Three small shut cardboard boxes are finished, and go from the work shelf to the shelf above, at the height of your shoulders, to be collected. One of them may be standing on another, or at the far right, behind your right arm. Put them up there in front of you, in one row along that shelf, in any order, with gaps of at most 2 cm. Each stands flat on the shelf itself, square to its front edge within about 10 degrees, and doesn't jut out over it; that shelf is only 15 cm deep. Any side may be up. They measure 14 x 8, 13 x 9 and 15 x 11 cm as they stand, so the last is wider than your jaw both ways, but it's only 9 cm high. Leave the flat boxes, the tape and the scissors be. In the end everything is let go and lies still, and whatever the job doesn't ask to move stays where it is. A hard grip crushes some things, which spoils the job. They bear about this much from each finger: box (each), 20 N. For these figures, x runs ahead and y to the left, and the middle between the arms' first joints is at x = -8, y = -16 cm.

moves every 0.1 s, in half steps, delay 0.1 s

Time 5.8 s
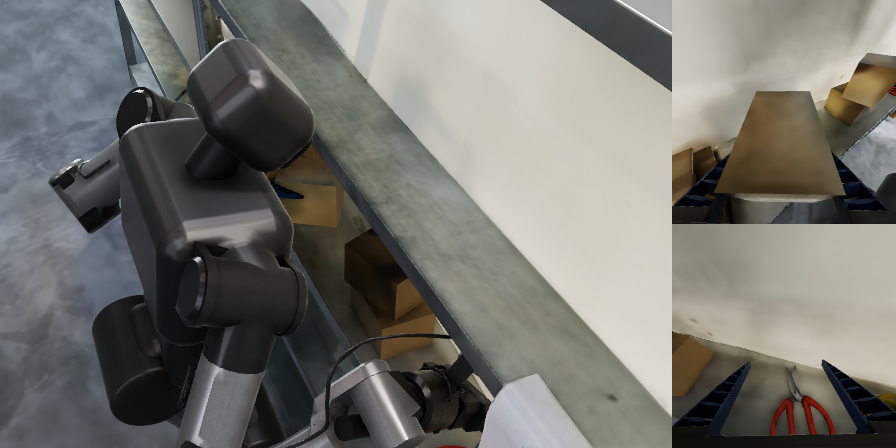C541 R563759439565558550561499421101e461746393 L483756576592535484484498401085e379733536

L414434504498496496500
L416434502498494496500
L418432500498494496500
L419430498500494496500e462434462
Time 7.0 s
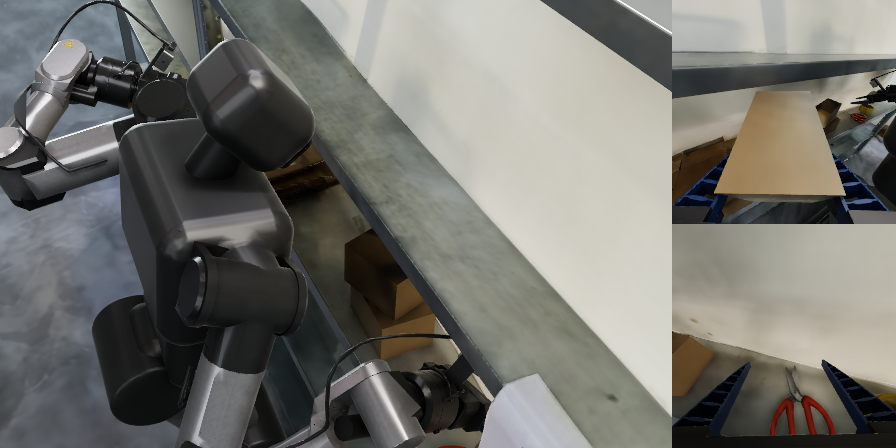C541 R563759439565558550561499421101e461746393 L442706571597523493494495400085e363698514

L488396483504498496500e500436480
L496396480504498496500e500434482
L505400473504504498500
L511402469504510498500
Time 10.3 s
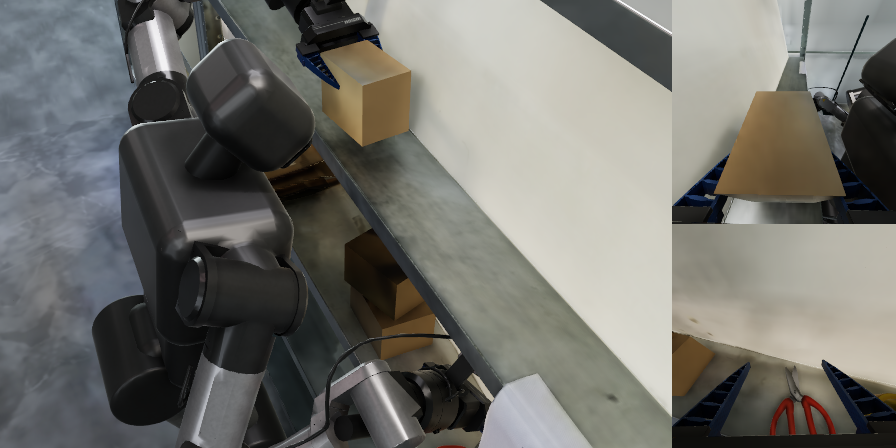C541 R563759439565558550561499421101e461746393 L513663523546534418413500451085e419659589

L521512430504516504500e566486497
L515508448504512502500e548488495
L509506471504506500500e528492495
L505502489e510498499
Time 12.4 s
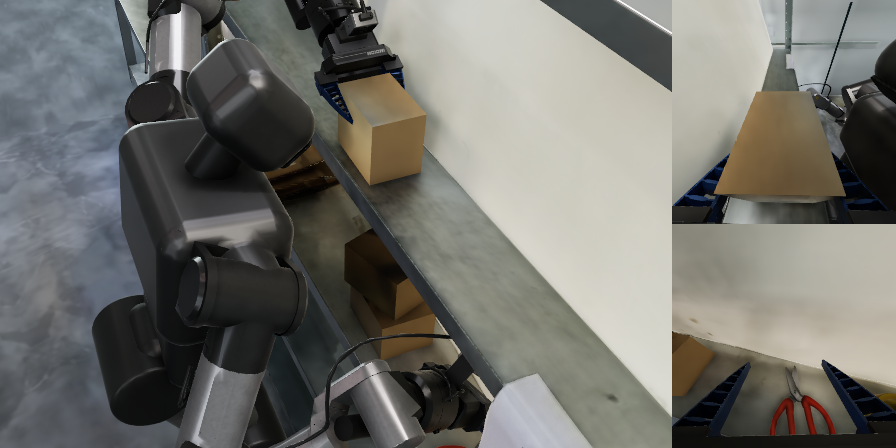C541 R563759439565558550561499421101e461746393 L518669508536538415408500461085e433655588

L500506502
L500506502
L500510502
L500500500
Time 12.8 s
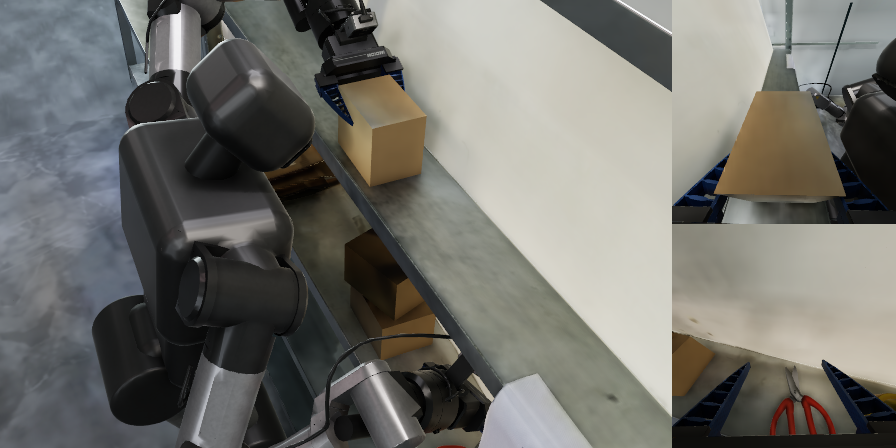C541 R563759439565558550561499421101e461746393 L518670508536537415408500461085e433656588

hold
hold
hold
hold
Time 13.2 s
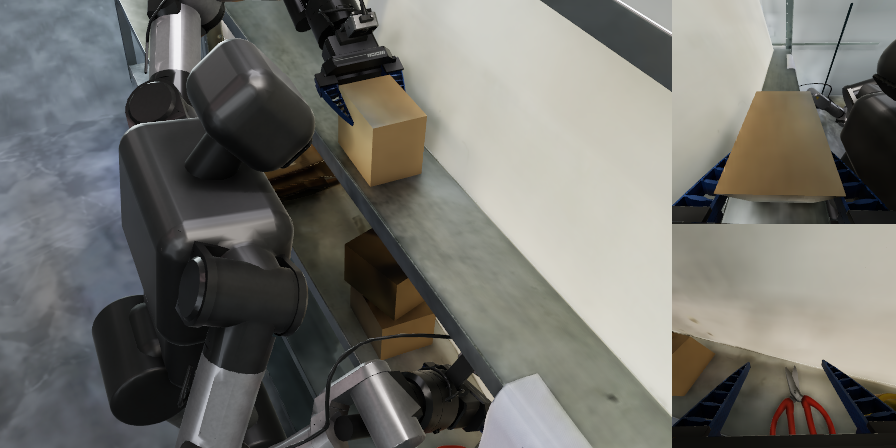C541 R563759439565558550561499421101e461746393 L518670508536538415408499461086e433656588

L500502500500500498515
L500502500500500498515
L500502500500500500510
hold
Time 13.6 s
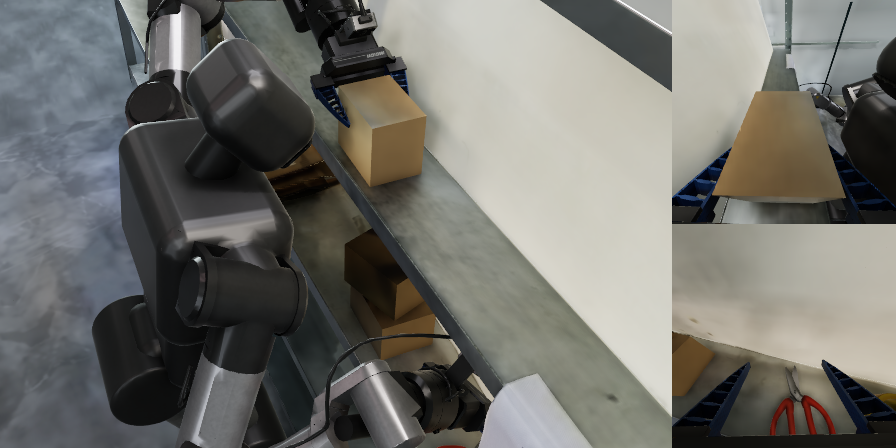C541 R563759439565558550561499421101e461746393 L518670507536538415408500461099e433655588

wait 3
L500480500
L500460500
L498432498494496497500
L496418496489492493500
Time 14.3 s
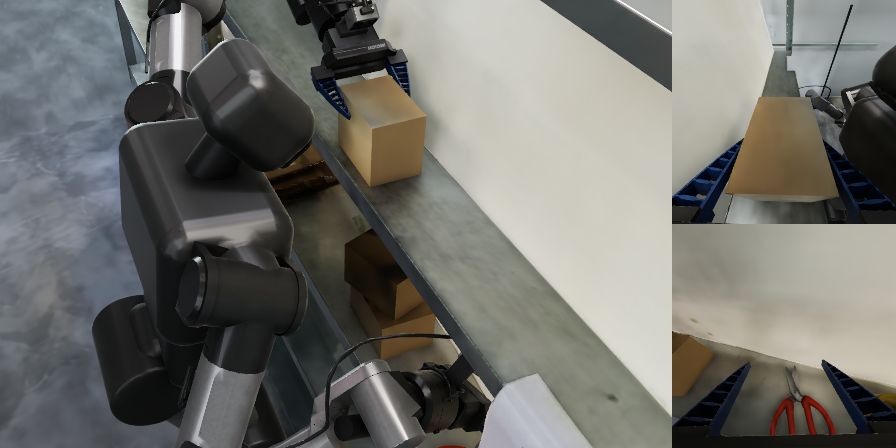C541 R563759439565558550561499421101e461746393 L518665508537537415408499460099e433655587

L498446498493496493500
L498480498
hold
hold
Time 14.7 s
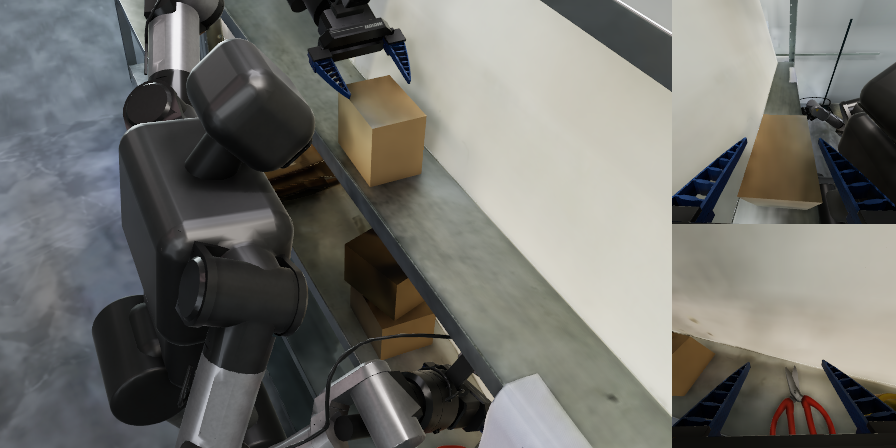C541 R563759439565558550561499421101e461746393 L518656508540532414409500458099e432654587

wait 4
L498498504e496500500
L494498519500496500500e482506504
L486498544498490498500e462512506
L476500565498488496500e442520508
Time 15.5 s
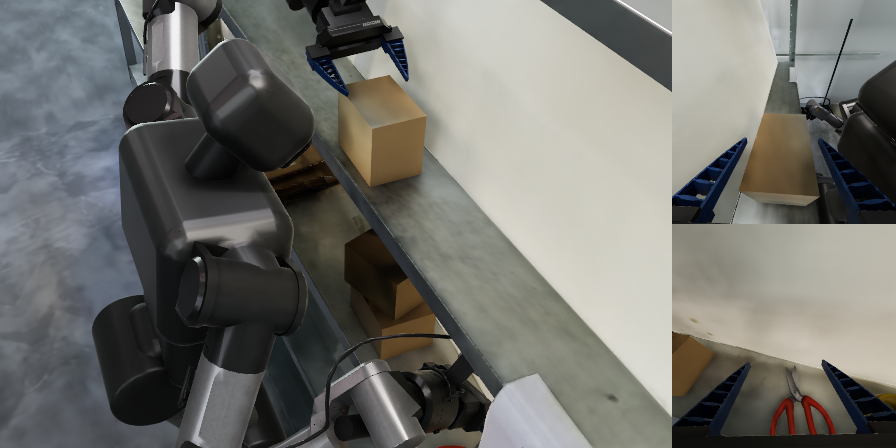C541 R563759439565558550561499421101e461746393 L516656510541532415410500457099e429655587

L468502580498484498500e428524505
L459504591498482498500e418530500
L447506596498480496500e405536493
L437510599498478496500e396540484
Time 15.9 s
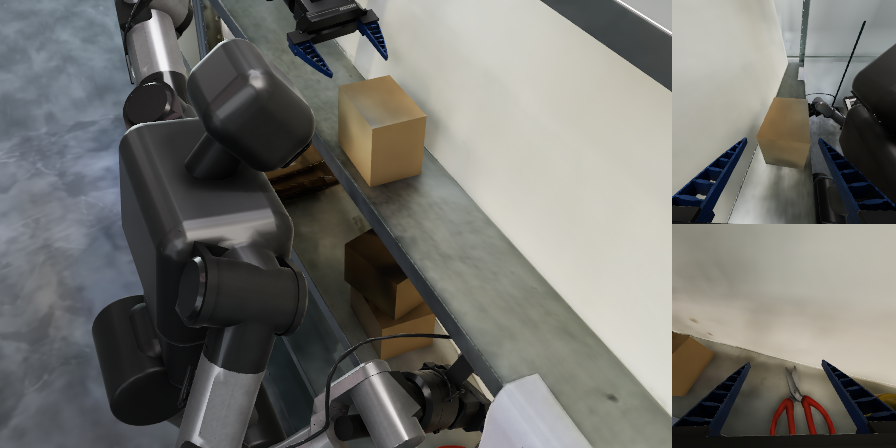C541 R563759439565558550561499421101e461746393 L509656526551530419415502447099e414660587

L427516598496476496500e391544473
L419520590496474496500e389548459
L412526581496474496500e392550446
L409530571496474496500e399548436
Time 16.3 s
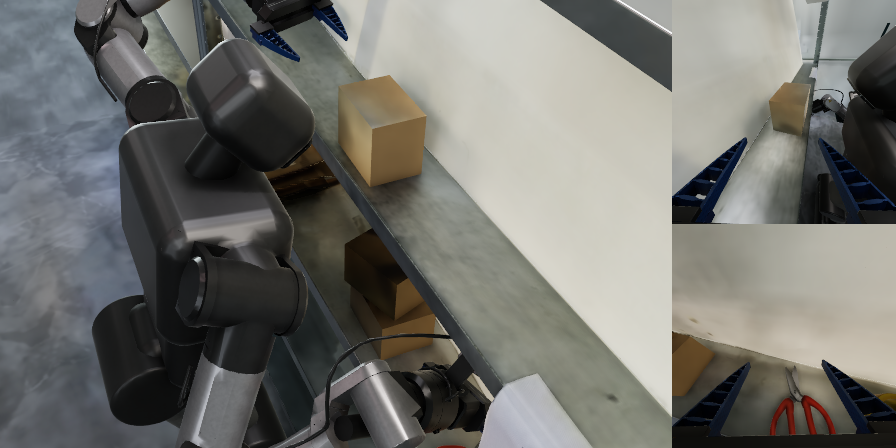C541 R563759439565558550561499421101e461746393 L490660547566526430426503432099e391670579

L407530559496474498500e408546427
L410530547496474498500e420544422
L415530535498476498500e429542417
L422532524496478498500e442536417
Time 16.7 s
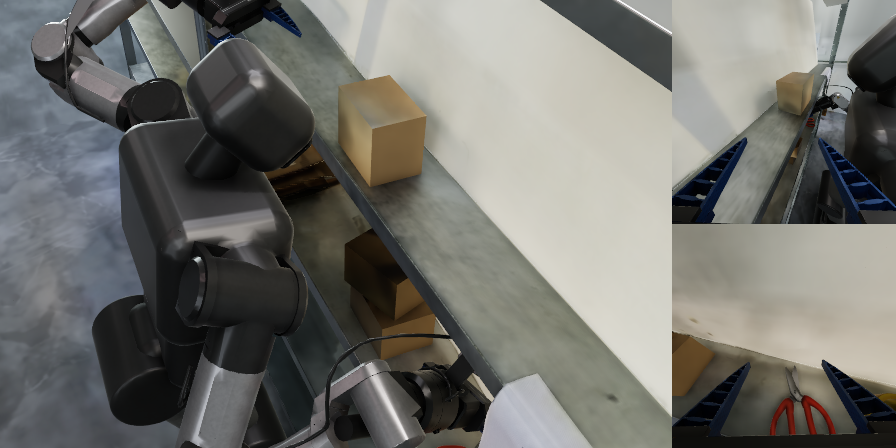C541 R563759439565558550561499421101e461746393 L474665556576524440438503422099e375678567

L431528515496480498500e454532420
L440524508498484498500e465528429
L452520503498486498500e474522440
L466516499498490500500e483516453
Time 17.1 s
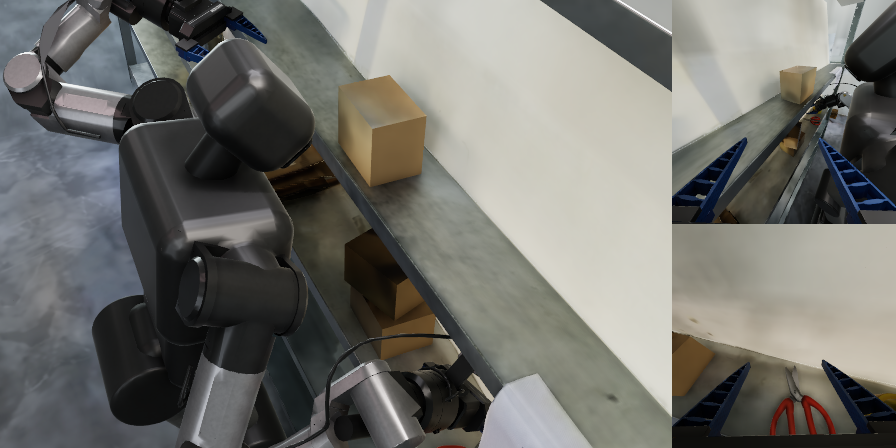C541 R563759439565558550561499421101e461746393 L459671558584521451449502414099e366684551

L480510500498494500500e491508473
L494504501e497504488
hold
hold
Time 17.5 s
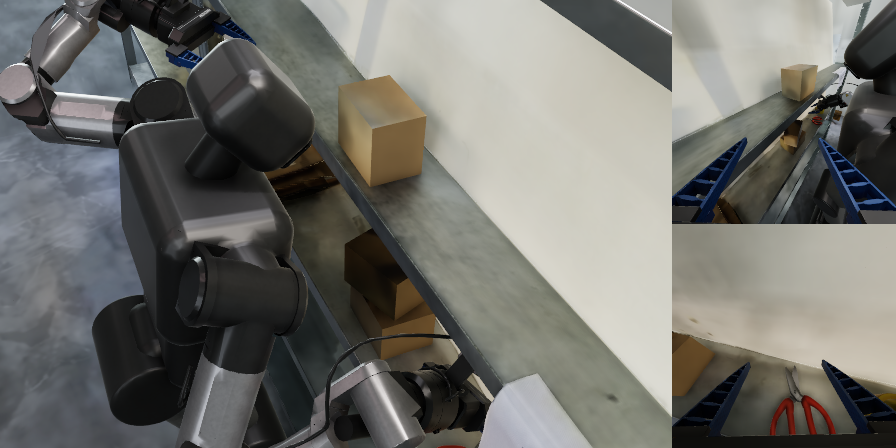C541 R563759439565558550561499421101e461746393 L457672558585521452451502413099e364686547

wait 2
L498510504e500506496
L497536512498496502500e497520492
L496572520498492504500e496540484
L496600520496492504500e496558478
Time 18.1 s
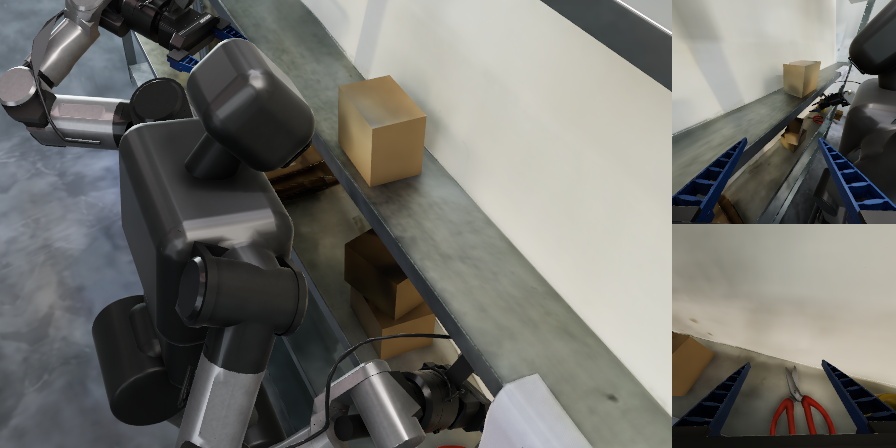C541 R563759439565558550561499421101e461746393 L457677560586522454453500412099e364689546

L497622514494494503500e499570474
L504634500494498503500e505580471
L514636483494502501500e511584471
L523626464494506499500e517584470
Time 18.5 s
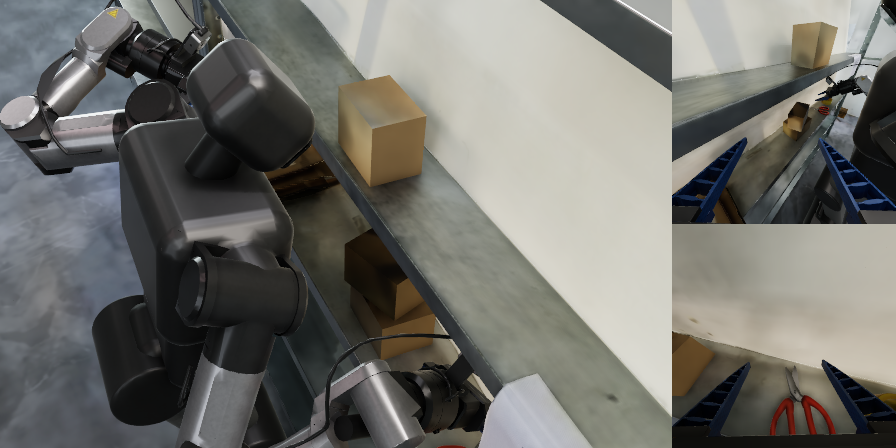C541 R563759439565558550561499421101e461746393 L457703562587524457456497410099e365703540

L530610453494508497500e521578472
L531586449497510494500e524568476
L528560455497510494500e521552484
L519534470500508496500e513530491
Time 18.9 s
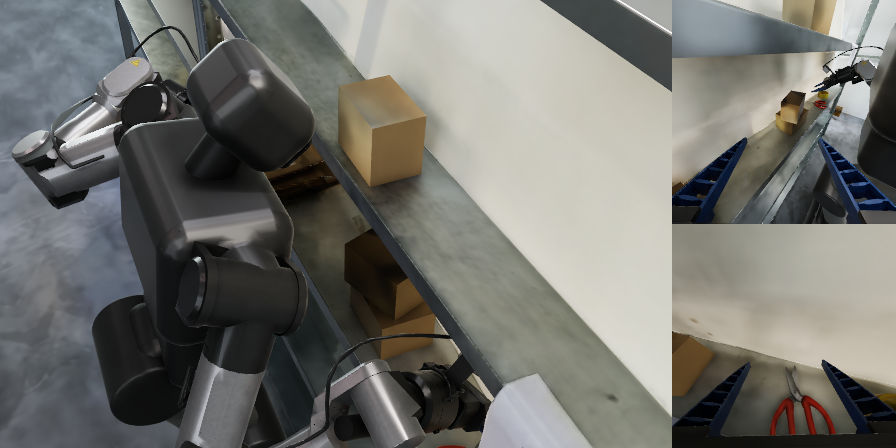C541 R563759439565558550561499421101e461746393 L462724554585521452452495413099e368717535

L509512487e506512497
L502502498
hold
hold
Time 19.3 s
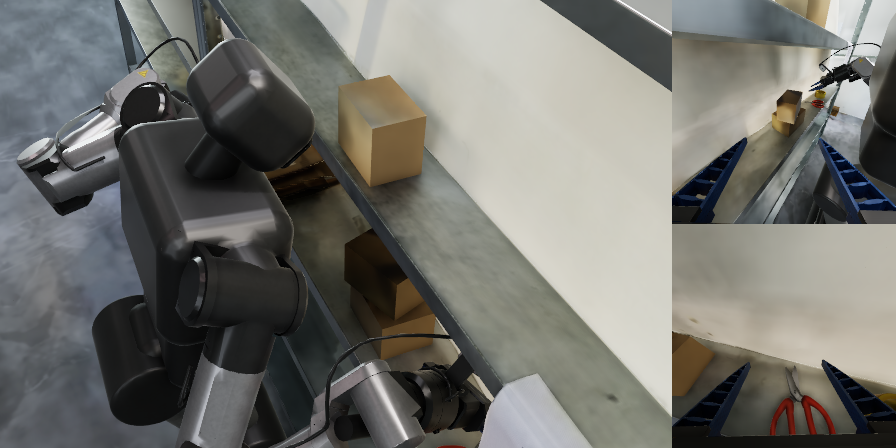C541 R563759439565558550561499421101e461746393 L464727551584520450449496414099e370720535

hold
L508506497498500500500e504506504
L527522491496504502500e516522517
L552540481496512504500e532542535
L577552468496518504500e548556554
L596556454499522506500e564564562
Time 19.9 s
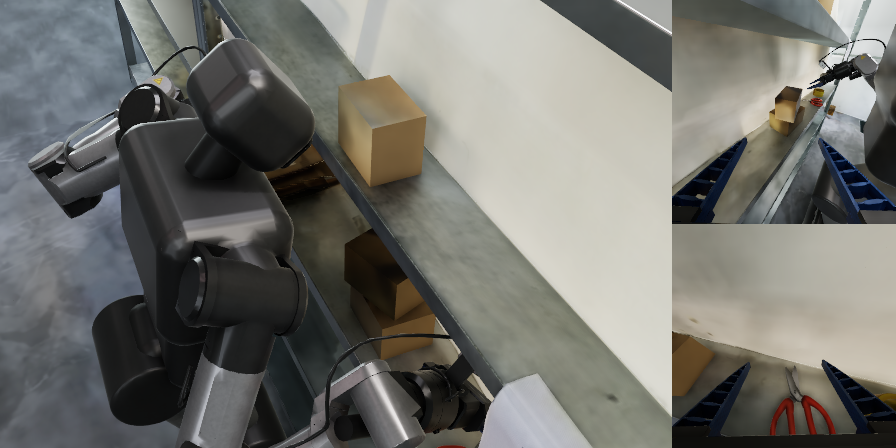C541 R563759439565558550561499421101e461746393 L471734549581522445446492416099e374726539

L605556441503526506500e579564567
L608548431511528505500e587556570
L603540427515526505500e591546565
L594530430518524502500e590536557
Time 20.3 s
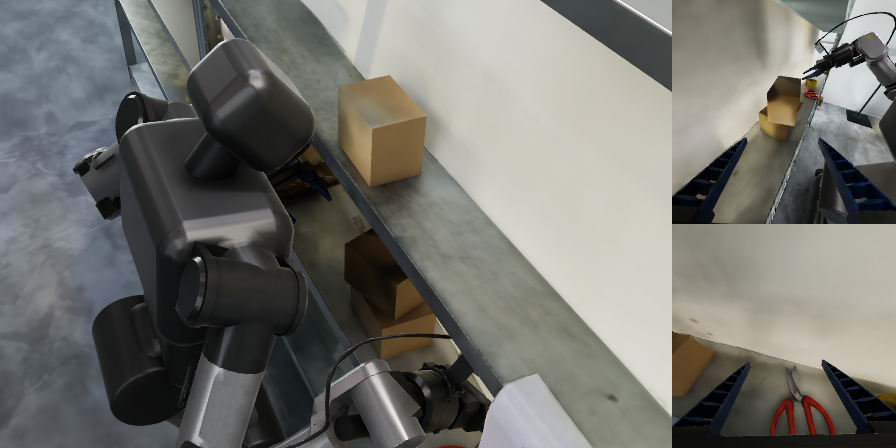C541 R563759439565558550561499421101e461746393 L492746537570529434433491426099e389737552

L576522438518520500500e581524548
L558512452516514498500e562514536
L533506471510510499500e538506522
L513502487504504498500e515502511
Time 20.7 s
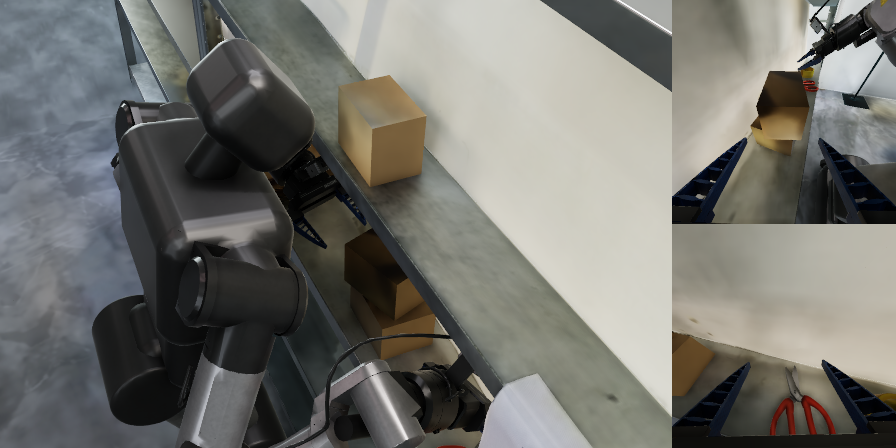C541 R563759439565558550561499421101e461746393 L506750527561537430425499434099e404742560

hold
hold
hold
hold
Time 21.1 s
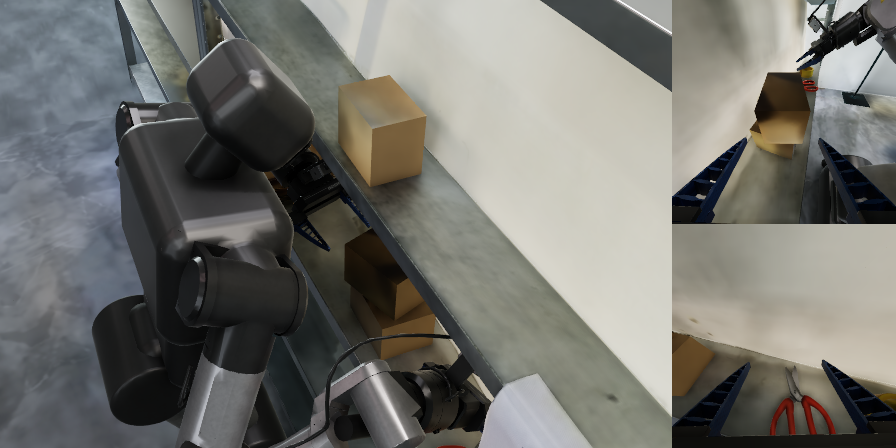C541 R563759439565558550561499421101e461746393 L507751526561537430425500434099e405743561

L507504491
L514506483500502502500
L520504478e514494519
L515502486e504488520
L511506487
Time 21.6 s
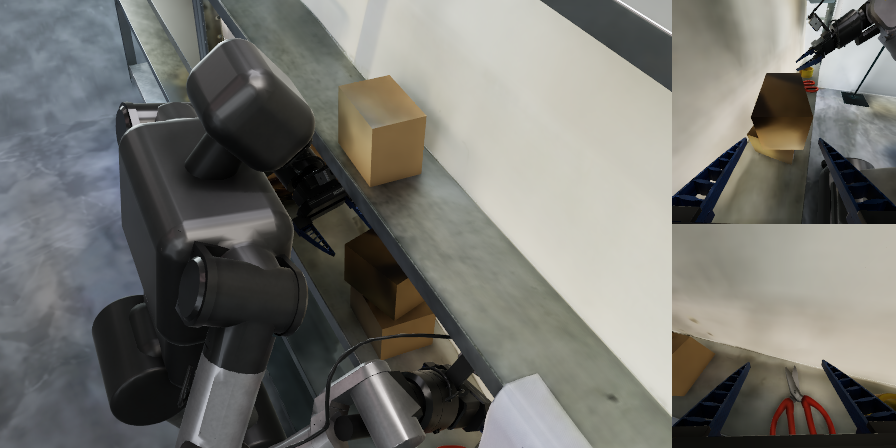C541 R563759439565558550561499421101e461746393 L510752523560538430424500435099e407742563

L514506483
L520506478
L513502487
L513502487
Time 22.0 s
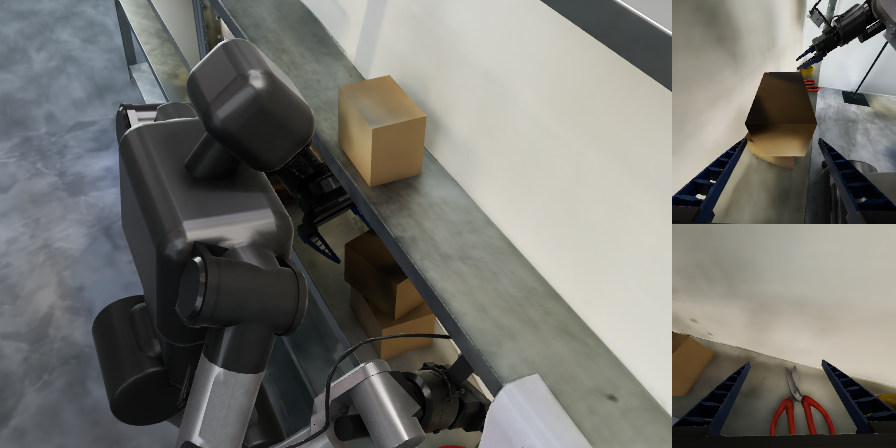C541 R563759439565558550561499421101e461746393 L512753519560538430424500435099e409743563

L515504484
L516502482
L515502484
L515502486500500500495
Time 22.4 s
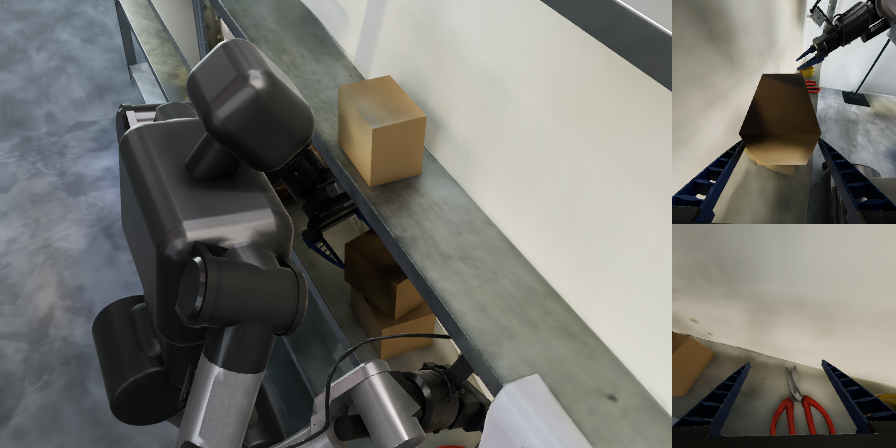C541 R563759439565558550561499421101e461746393 L515754516560538430424500435099e412744563

L513502487500500500495
L511502487500500498495
L511502489
L511502491
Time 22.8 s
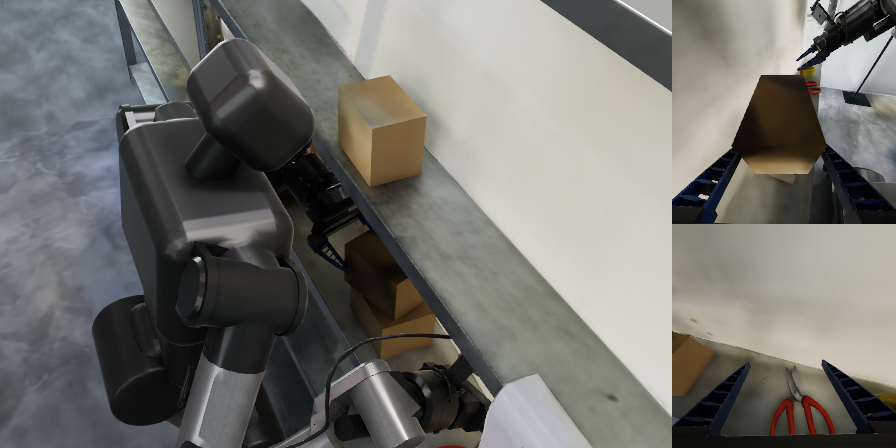C541 R563759439565558550561499421101e461746393 L517755514560538430424500435094e414745562

L509502491
L507500493
L507500493
L507500493
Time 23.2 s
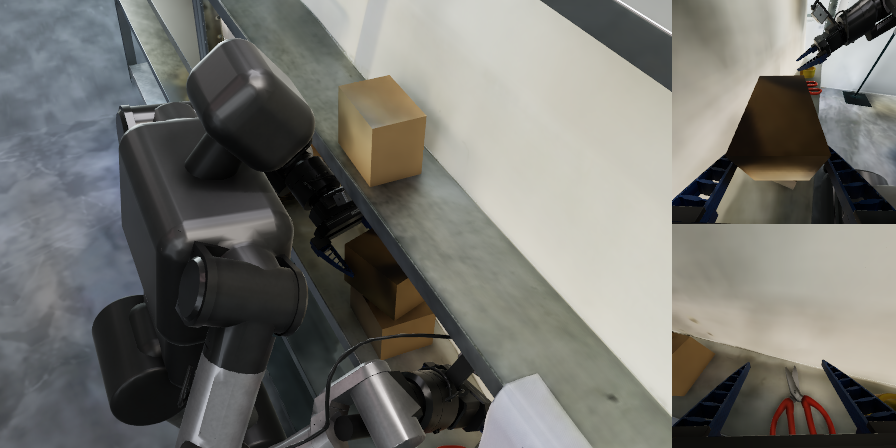C541 R563759439565558550561499421101e461746393 L518755512560538430424500435094e415746562

L507502493
L507500493
L507500493
L507500493
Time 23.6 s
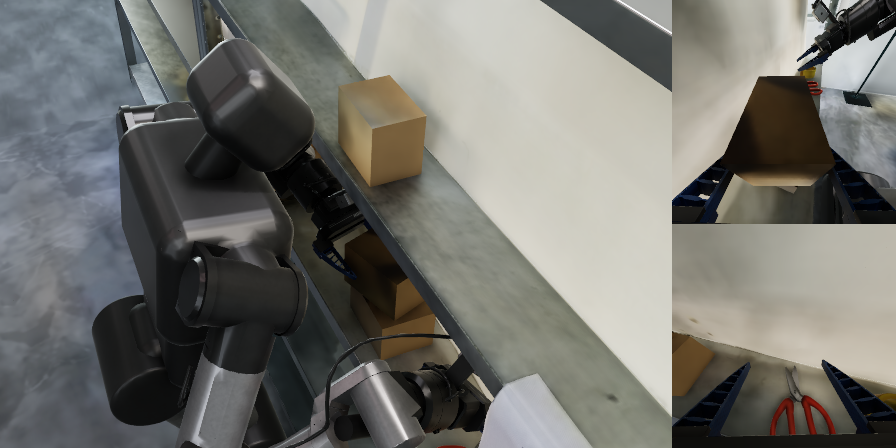C541 R563759439565558550561499421101e461746393 L519756511560538430424500435094e416746561

L507500493
L507500493
L507500493
L508502495
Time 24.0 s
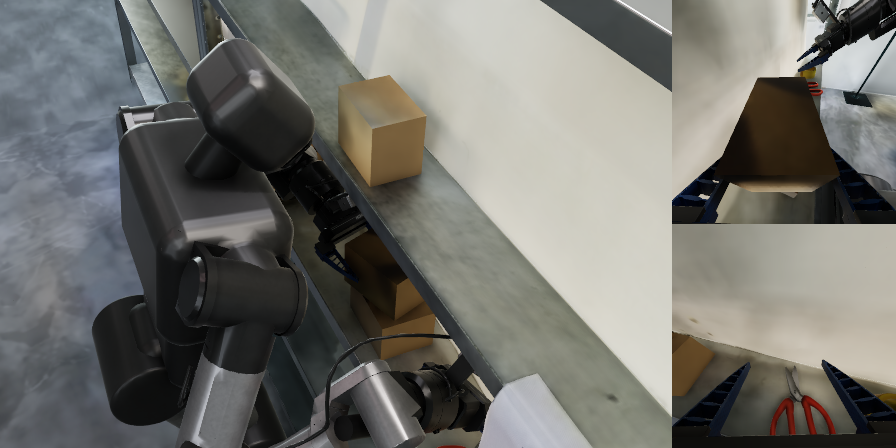C541 R563759439565558550561499421101e461746393 L520756510560538430424500435094e417747561

L508502495
L506500495
L502498498500500500495
L502498500500500500495
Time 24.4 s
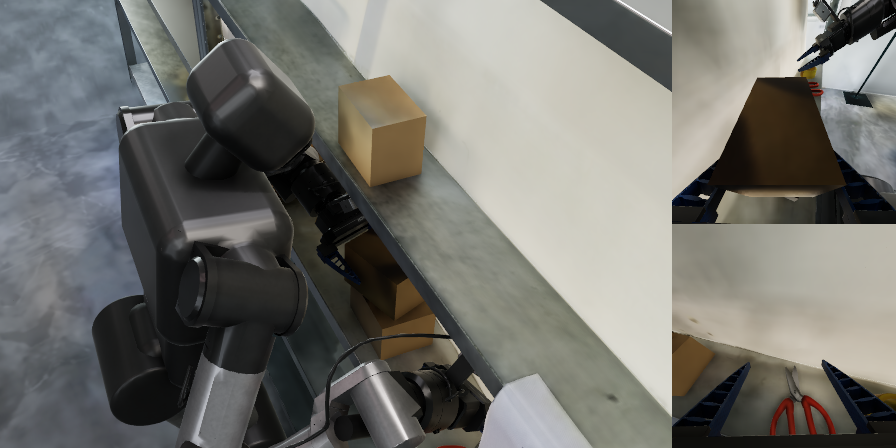C541 R563759439565558550561499421101e461746393 L521757509560538430424500435093e418747560

L502498500500500500491
L502498500500500500491
L500500500500500500491
L500500500500500500491
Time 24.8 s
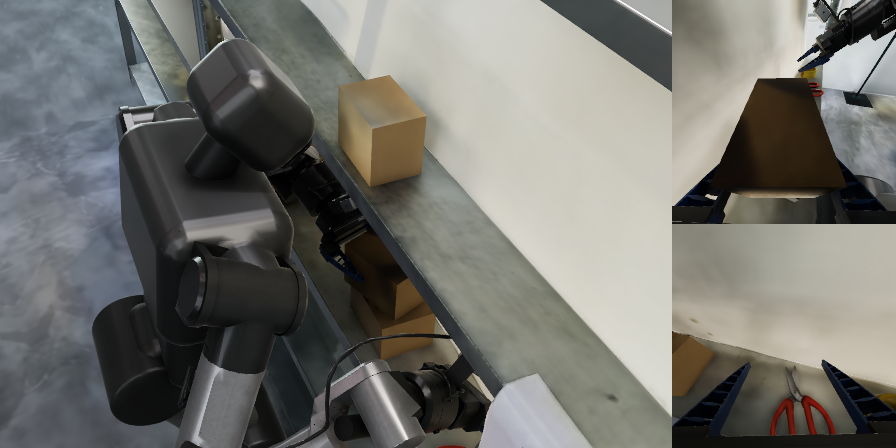C541 R563759439565558550561499421101e461746393 L521756509560538430424500435082e418747560

L500500500500500500491
L500500500500500500491
L500500500500500500491
L500500500500500500491
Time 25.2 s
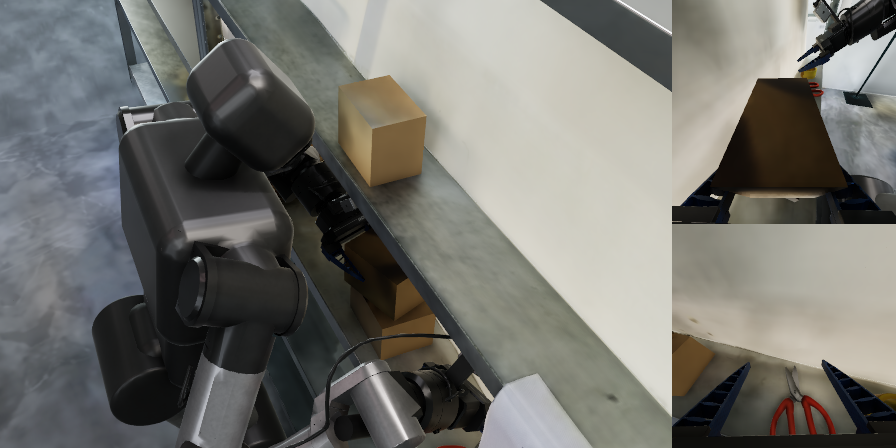C541 R563759439565558550561499421101e461746393 L521756509560538430424500435075e418747560

L500500500500500500495
L500500500500500500495
L500500500500500500495
L500500500500500500506
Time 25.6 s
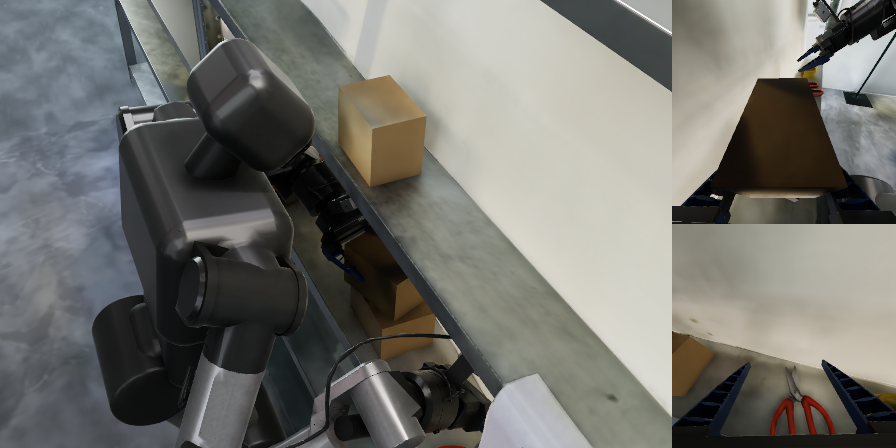C541 R563759439565558550561499421101e461746393 L521756509560538430424500435074e418747560

hold
hold
L486476501496498500500
L472454505494498503500
L471462511494498501500
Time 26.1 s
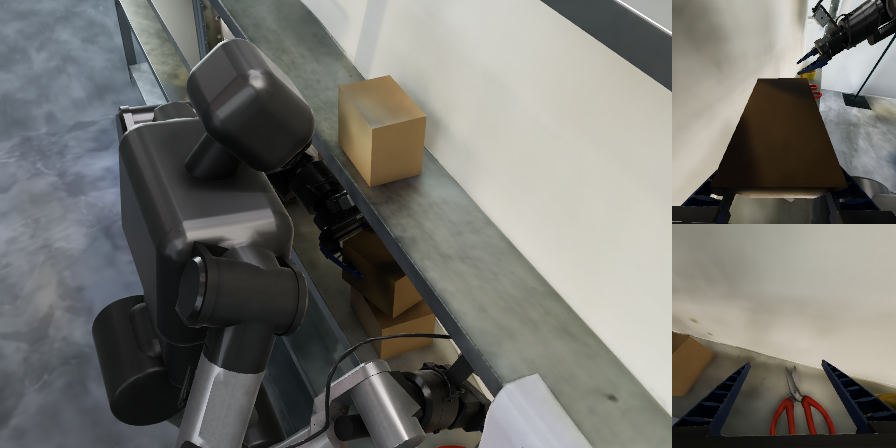C541 R563759439565558550561499421101e461746393 L520753509560537429424498435075e417747560

L475480515494498499500
L475490515492498499500
L475488515492498499500
L475488515490496499500
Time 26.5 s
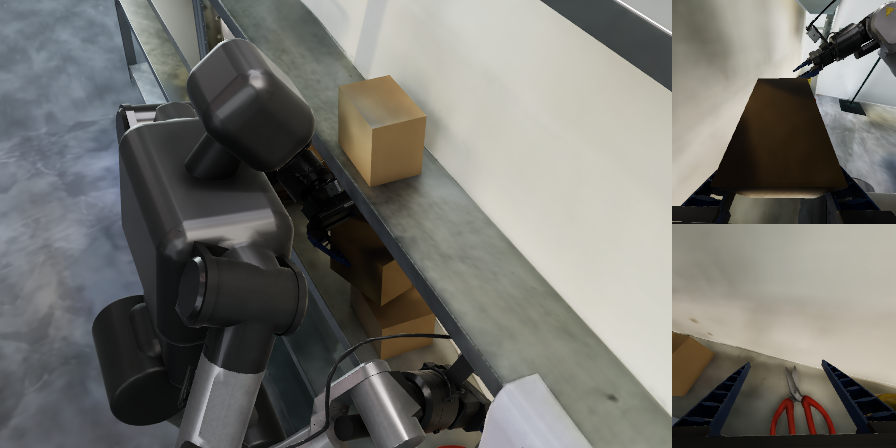C541 R563759439565558550561499421101e461746393 L514749511561533428425495434075e411745560

L475488515490496499500
L477488514492496499500
L483490510494498499500
L481490510492498497500
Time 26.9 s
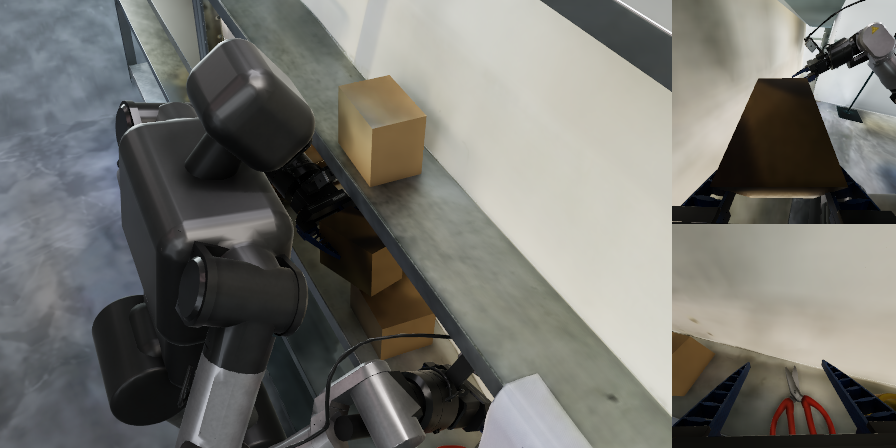C541 R563759439565558550561499421101e461746393 L509746514562528427426492434075e404744558

L479488512490498497500
L477490514490496497500
L477488514489496495500
L475488515490496497500
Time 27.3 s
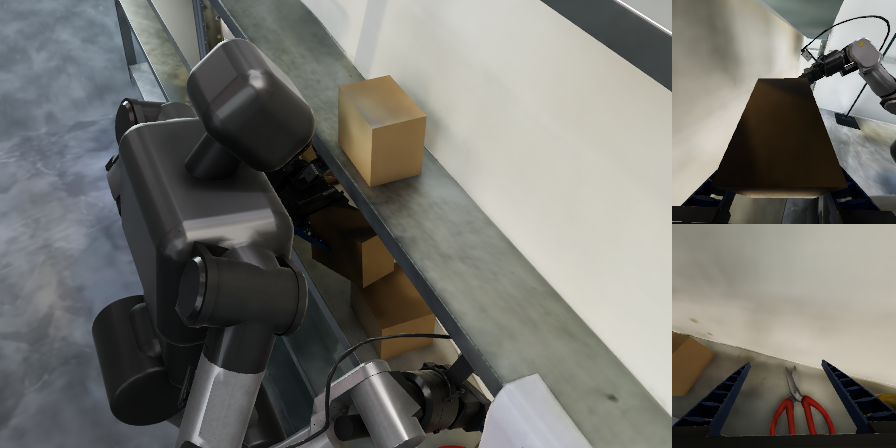C541 R563759439565558550561499421101e461746393 L505744515564521426426490433075e400743555

L475490515490496497500
L477490512492496497500
L479490514492496497500
L477488514493498495500
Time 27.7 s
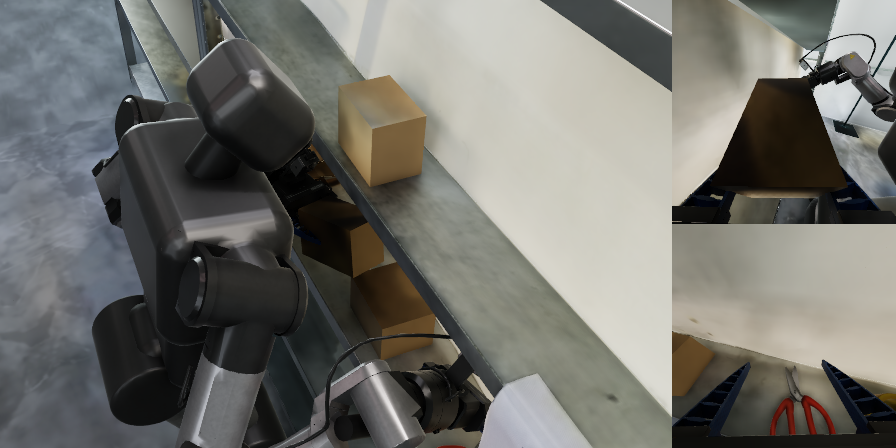C541 R563759439565558550561499421101e461746393 L500741518566514426427487433075e394742550

L477488514496498496500e474482497
L477488512496498496500e472480499
L475488513496498496500
L475490513494498497500
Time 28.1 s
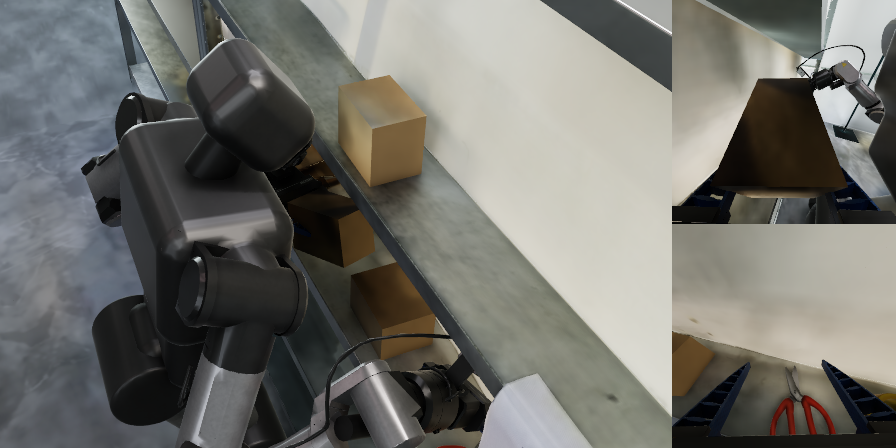C541 R563759439565558550561499421101e461746393 L495738520567509426427488433075e390740549

L477488514493498495500
L481490512496498496500e478480500
L481490512e477474512
L477492512500500500500
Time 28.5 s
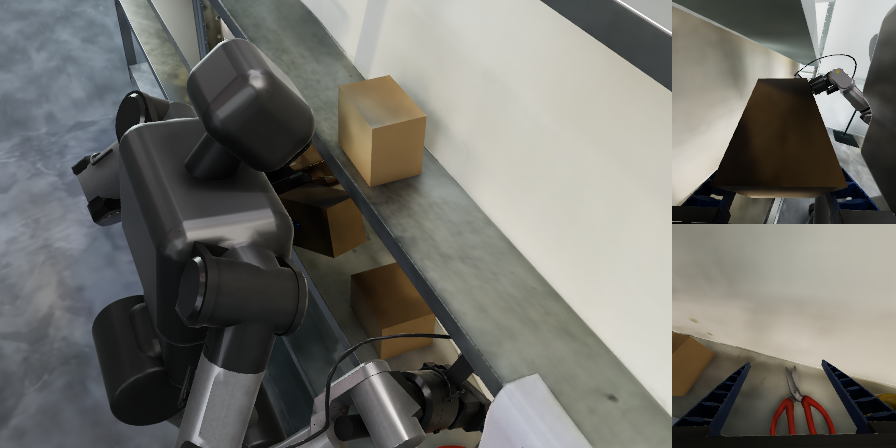C541 R563759439565558550561499421101e461746393 L491736522568504427427488432075e386737547

L477488514502502500500
L477488514
L477488514502502500500e480468518
L477486514e476464520
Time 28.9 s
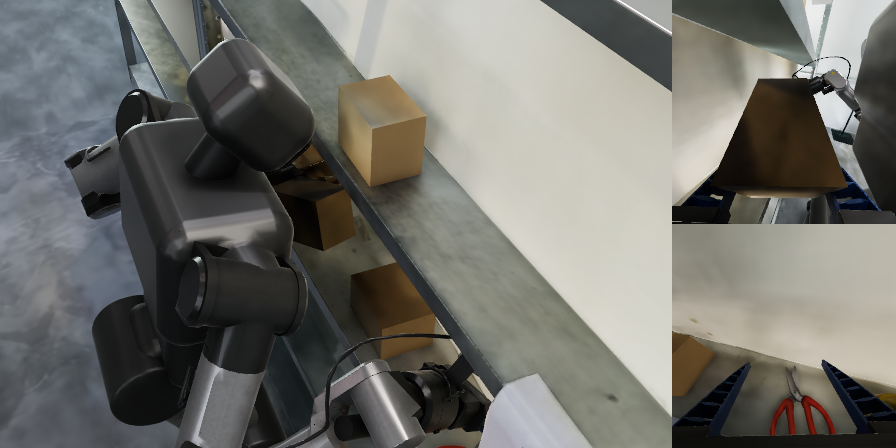C541 R563759439565558550561499421101e461746393 L486733524567504426426489433075e383733548

L477488516502500502500
L481490514504500500500
L481490512504502500500
L479488512506504501500e482462522
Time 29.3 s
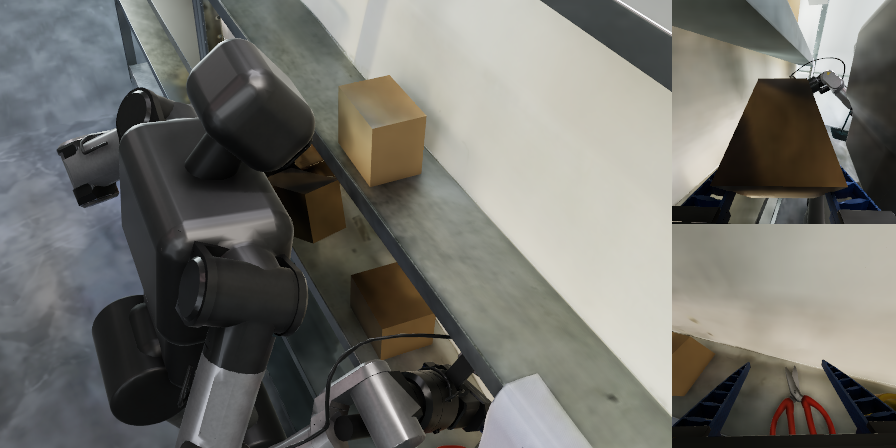C541 R563759439565558550561499421101e461746393 L482731527566505425426490434075e379728550

L477488514506504501500e480454526
L477490514506502503500
L477488514506502501500
L477486514506504501500
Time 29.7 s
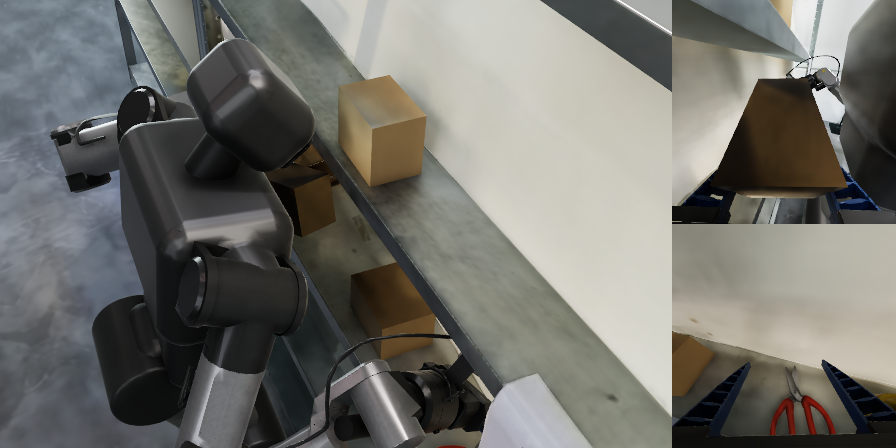C541 R563759439565558550561499421101e461746393 L477728530564509424424492435075e376720554

L477488514506504501500e486456517
L481490514506502501500e484452518
L481492514506500503500
L479488516506500501500
